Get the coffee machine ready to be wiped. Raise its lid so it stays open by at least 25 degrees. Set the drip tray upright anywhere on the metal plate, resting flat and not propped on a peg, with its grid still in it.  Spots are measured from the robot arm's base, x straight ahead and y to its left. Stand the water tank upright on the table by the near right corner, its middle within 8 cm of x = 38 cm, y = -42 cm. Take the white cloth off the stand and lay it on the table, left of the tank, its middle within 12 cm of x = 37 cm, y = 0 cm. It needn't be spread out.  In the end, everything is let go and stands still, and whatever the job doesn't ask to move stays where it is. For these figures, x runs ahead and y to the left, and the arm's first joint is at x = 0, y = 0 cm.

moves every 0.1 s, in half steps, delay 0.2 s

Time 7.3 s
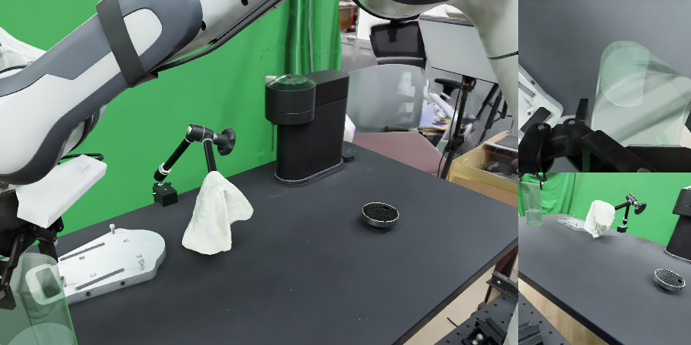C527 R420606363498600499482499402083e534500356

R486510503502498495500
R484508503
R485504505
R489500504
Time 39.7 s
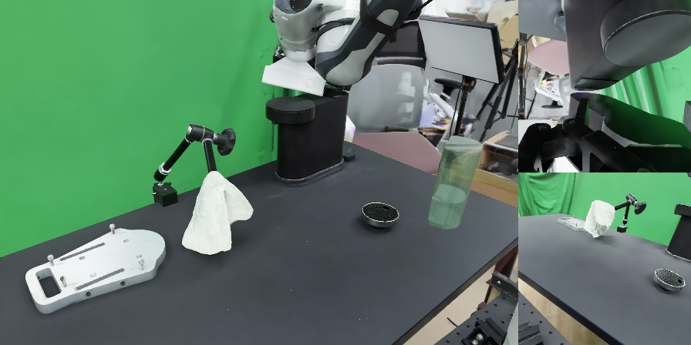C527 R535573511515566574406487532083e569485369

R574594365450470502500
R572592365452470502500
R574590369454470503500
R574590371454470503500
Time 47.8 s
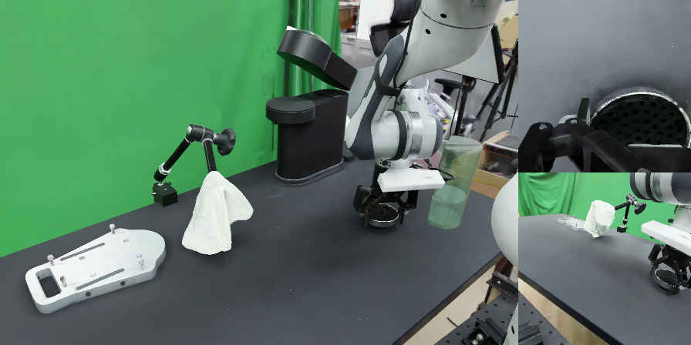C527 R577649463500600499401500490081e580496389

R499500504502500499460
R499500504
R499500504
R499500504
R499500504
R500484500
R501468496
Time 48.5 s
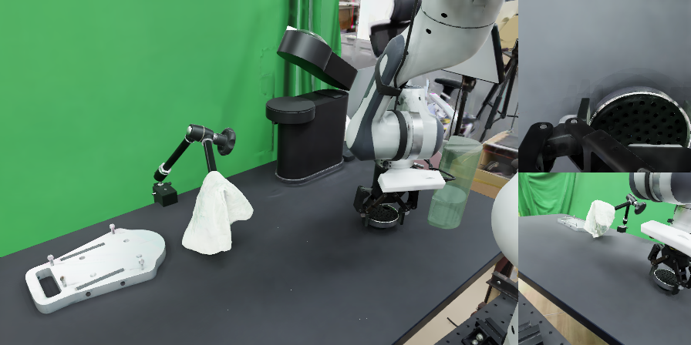C527 R577649463500600500401500490081e580496389

R502450493
R502436489
R502428482
R506426479
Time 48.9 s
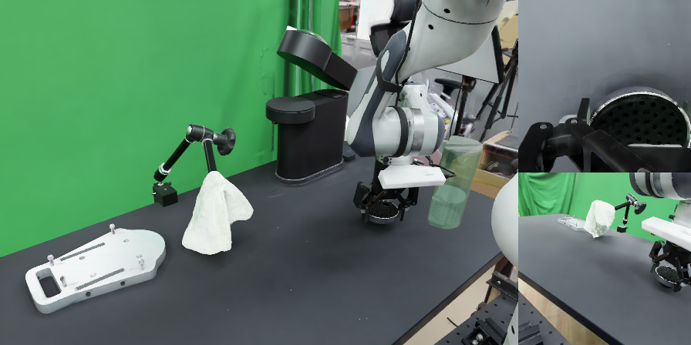C527 R576645464499600502401499490081e581493386

R506446481
R507466483495500498490
R507486485494500496490
R508496487494500496490
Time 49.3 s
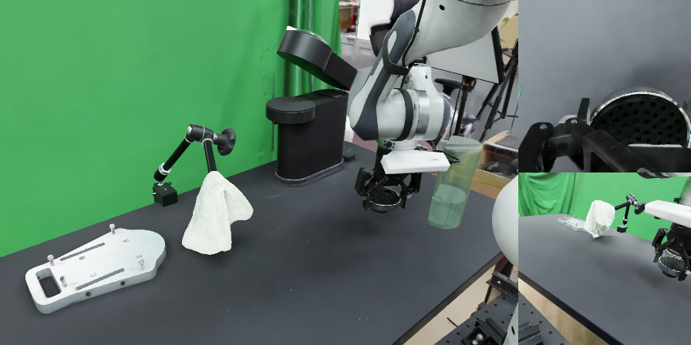C527 R576636463498600502401498489081e581489380

R509500490494500496490
R508498493496502495490
R507498496
R502496499
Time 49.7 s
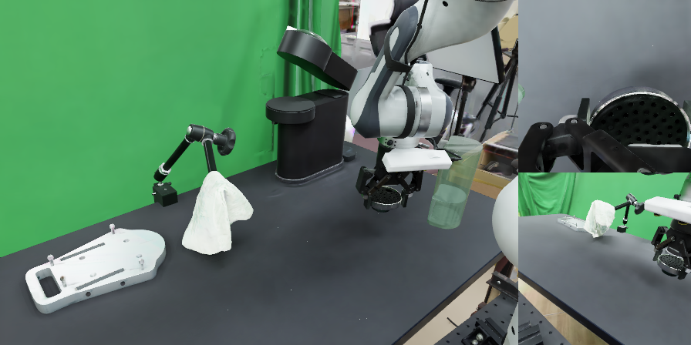C527 R577636461499600501401499489081e581488379

hold
hold
hold
hold
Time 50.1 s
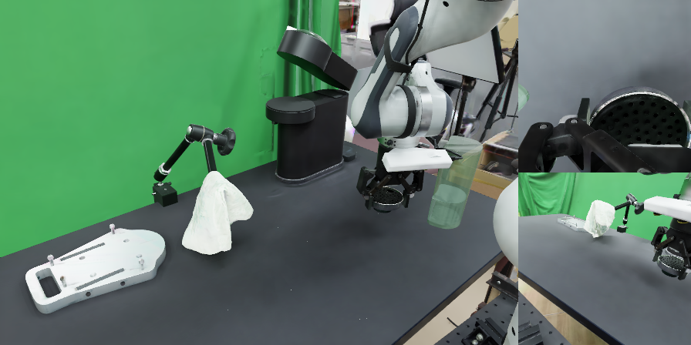C527 R577635461500600500401500490081e581488379

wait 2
R475500481
R450500460500498500490
R417498429
R392496408501496502490
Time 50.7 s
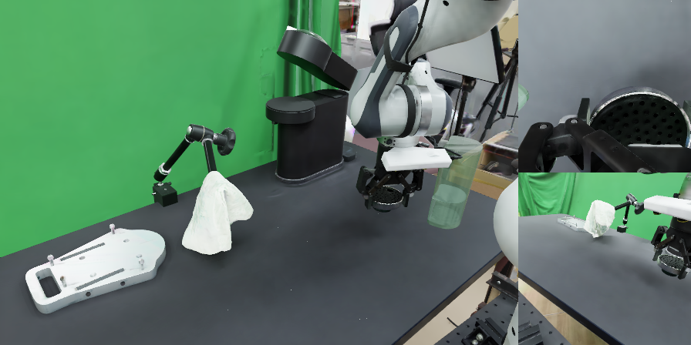C527 R575635460501600500401501490081e580487378

R382492397
R379490393505496502490
R383488394505496502490
R386488395505496502490
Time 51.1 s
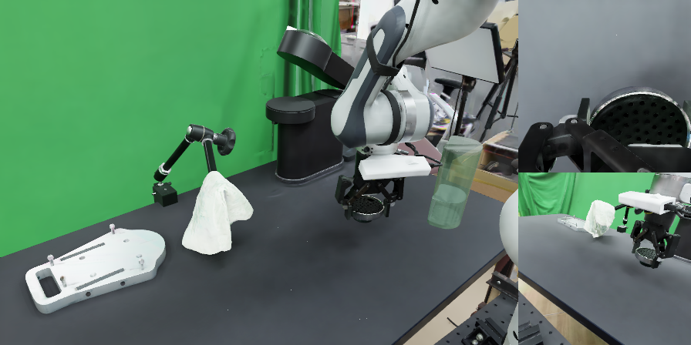C527 R558635446501600498401501488081e576485372

R387490397505498502490
R387490399505498502490
R387490399505498502490
R386490402505498502490
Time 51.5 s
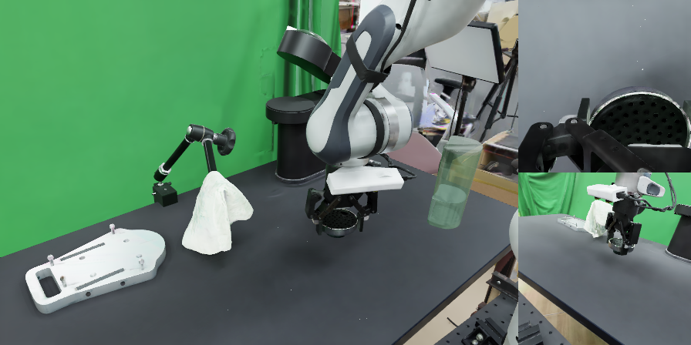C527 R540634431501600497401501486081e573482365

R386492402506498504490
R385492404506498504490
R383492405506498504490
R382492407506498504490
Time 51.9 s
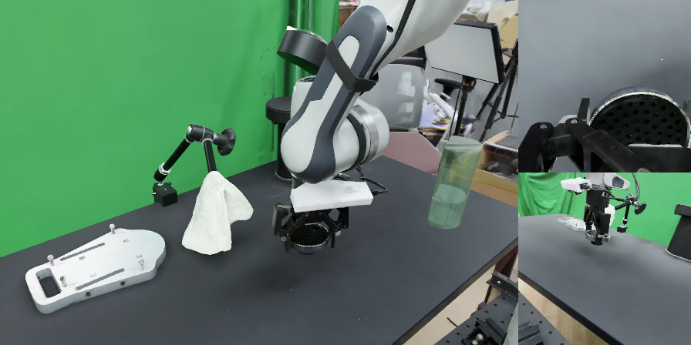C527 R522633415502600498401501484081e569481359

R375492414504498505490
R368492423503496503490
R357492441
R348496453
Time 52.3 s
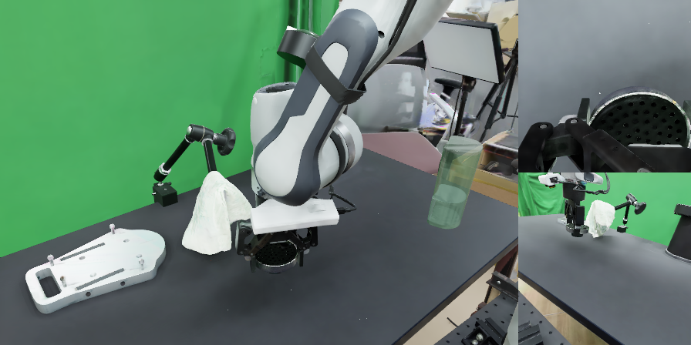C527 R505632400501600500402501483081e565481355

R342502472498498501490
R335508487
R332514509497496499490
R329516527
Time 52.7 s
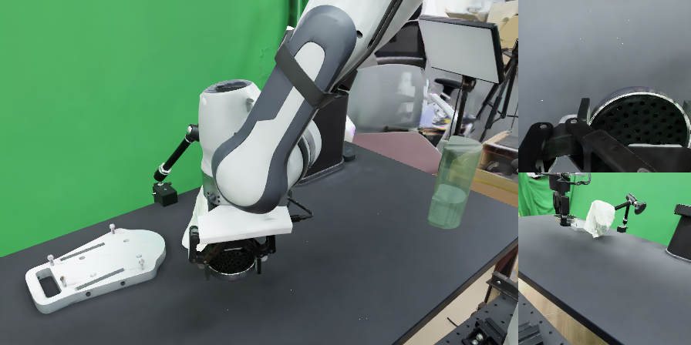C527 R484628393500600501402500481081e559483354

R331520545497496499490
R335520561
R337522575496496499490
R341524584
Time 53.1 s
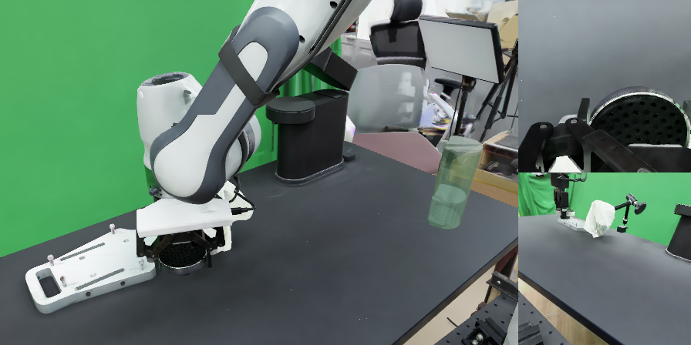C527 R462626398500600502402500479081e548490358

R343524590
R343526592496494499490
R345530591496492499490
R345536589496492499490
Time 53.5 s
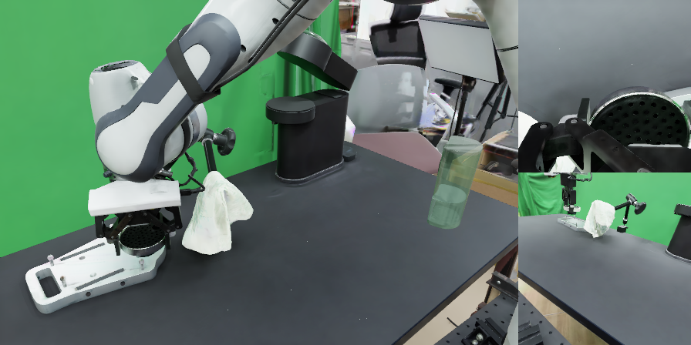C527 R443624410500600501402501480081e538501365

R370560572496492501490
R395584553496494501490
R431606532496494501490
R455616517498494501490
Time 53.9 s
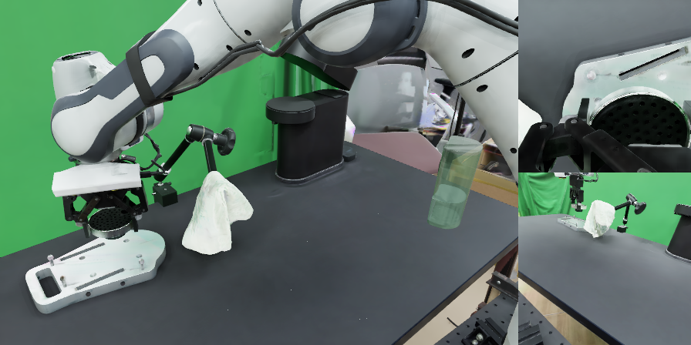C527 R426625420501600501402501478081e528517370

R470602510498494501490
R477582506499494503490
R477562506499496504490
R479550507498496505490
